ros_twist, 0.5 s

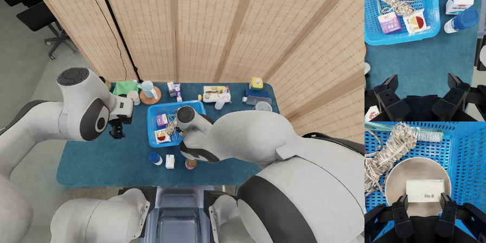R 415 -28 71, 16 -7 -98, 26 -96 12, 53. L 340 268 281, -1 1 -100, -100 -8 1, 85. Camera 134 -1 871, 38 2 -92, 6 -100 1

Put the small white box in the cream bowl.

right_twist: {linear: {x: 0.000, y: 0.000, z: -0.005}, angular: {x: 0.00, y: 0.01, z: 0.01}}
right_gripper: {position: 0.067}
left_twist: {linear: {x: 0.001, y: 0.000, z: 0.000}, angular: {x: 0.00, y: 0.00, z: 0.00}}
left_gripper: {position: 0.085}
